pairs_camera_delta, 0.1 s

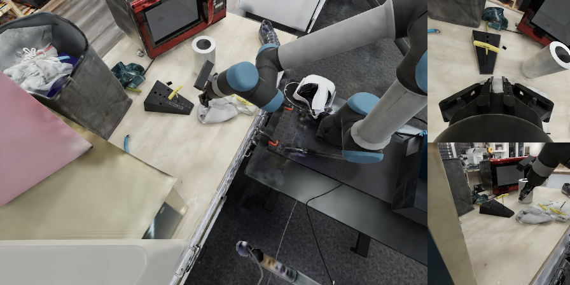R -39 -192 824, -43 -5 90, 39 -91 14, 22. Camera 798, 0 -40 -92

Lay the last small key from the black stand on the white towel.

position x=-24 y=+20 z=-7 rotation rx=+2.0 ry=-12.3 rz=+16.2 grip=-1
